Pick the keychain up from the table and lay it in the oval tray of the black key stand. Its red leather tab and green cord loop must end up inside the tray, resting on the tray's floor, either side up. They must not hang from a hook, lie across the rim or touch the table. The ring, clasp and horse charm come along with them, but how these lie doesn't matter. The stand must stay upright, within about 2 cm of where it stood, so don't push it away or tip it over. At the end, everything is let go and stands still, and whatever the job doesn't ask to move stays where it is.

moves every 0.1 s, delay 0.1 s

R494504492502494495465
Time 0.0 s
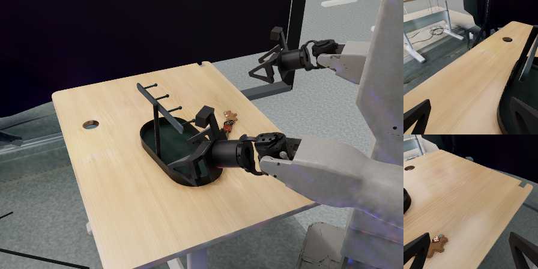C537 R541650535416538538542502591089e683636465 L488646424415535539542502591089e635636362

R489506483505487490465
R486506480506483489479 L500500502
R488506485507485489500
R489508485507485489500
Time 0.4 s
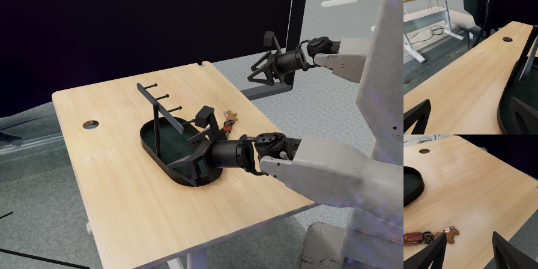C537 R537653528416547526526492596053e684636475 L488646424415535539542502591089e635636362

R488507483506484489500
R489507486507484488500
R489506488507485488500
R489506488507484489500
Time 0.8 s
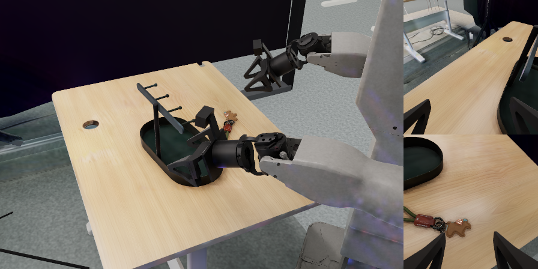C537 R532657519422562511499481598054e681637496 L488646424415535539542502591089e635636362

R489506489507485489500
R490507491507485489500
R489506492507485489500
R490505494507485489500
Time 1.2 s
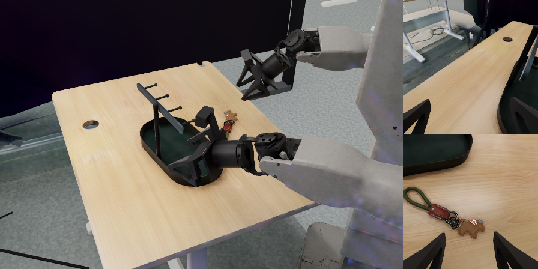C537 R529661513430572501476476594054e674635513 L488647424415535539542502591089e635636362

R490505496507485489500
R490505497508485489500
R490505496507485490500
R491507489505485489500
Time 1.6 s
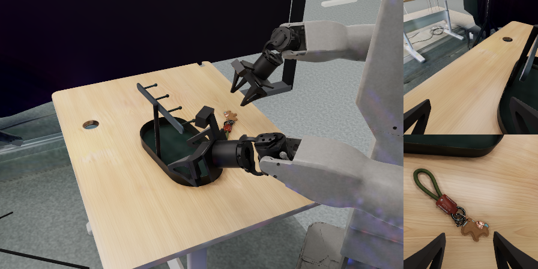C537 R526664511444583496452472583054e663632529 L488647424415535539542502591089e635636362

R491507485505484488500e465497518
R489503497507486490500e465493521
R489504500507486490500
R491505499507485490500
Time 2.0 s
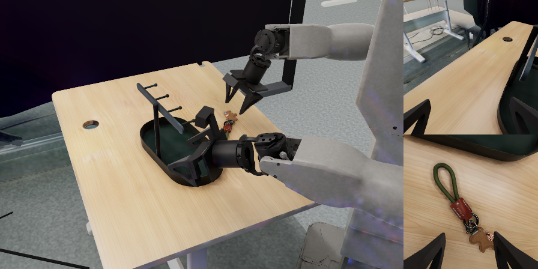C537 R524668504461591491431477569054e650631534 L488647424415535539542502591089e635636362

R492506498507484489500
R492505500507484489500e464492512
R492505501507484489500e465496504
R492502499504491494500
